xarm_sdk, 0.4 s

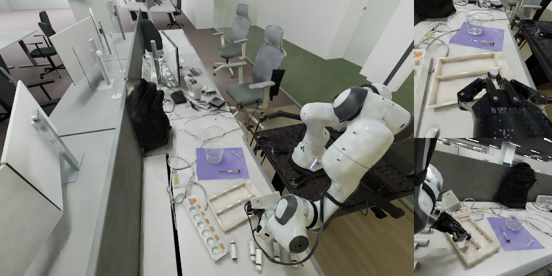R 414 168 73, 0 -79 -61, -100 0 0, 22. Camera 746 550 931, -18 -71 -68, -97 25 -1
arm.set_servo_cartesian([414.2, 167.6, 72.8, 179.8, -52.2, -89.9])
arm.set_gripper_position(209)

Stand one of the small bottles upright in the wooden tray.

arm.set_servo_cartesian([412.8, 165.6, 68.1, 179.6, -52.3, -89.6])
arm.set_gripper_position(0)
